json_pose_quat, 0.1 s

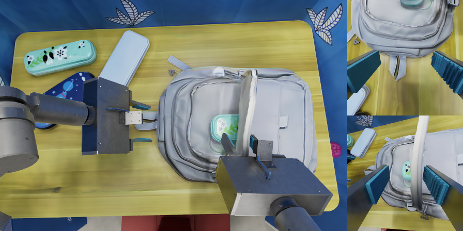R 390 -138 200, 59 13 -79, -1 -99 -17, 51. L 433 76 126, 4 -48 -87, -100 -8 -1, 74. Camera 359 -13 654, 18 3 -98, 3 -100 -3
{"right": {"position": [0.390, -0.138, 0.200], "rotation": [0.080, -0.946, 0.031, -0.312], "gripper": 0.051}, "left": {"position": [0.433, 0.076, 0.126], "rotation": [0.168, 0.711, -0.657, 0.186], "gripper": 0.074}}

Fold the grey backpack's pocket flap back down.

{"right": {"position": [0.391, -0.103, 0.195], "rotation": [0.089, -0.945, 0.011, -0.313], "gripper": 0.067}, "left": {"rotation": [0.167, 0.711, -0.657, 0.186]}}
